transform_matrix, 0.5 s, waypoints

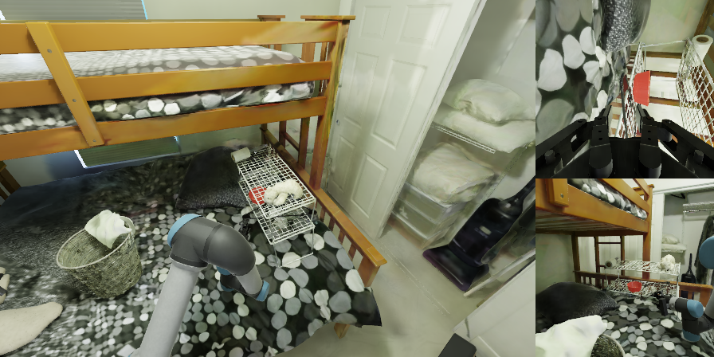R 659 247 185, 94 27 -23, 20 13 97, 35. Camera 29 -232 1075, 70 40 -60, 49 -87 0
matrix: -0.290 0.205 0.935 0.659 0.955 0.127 0.268 0.247 -0.064 0.971 -0.232 0.185; gripper: 0.035

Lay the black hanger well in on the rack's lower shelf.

matrix: -0.289 0.197 0.937 0.616 0.955 0.127 0.268 0.233 -0.066 0.972 -0.225 0.202
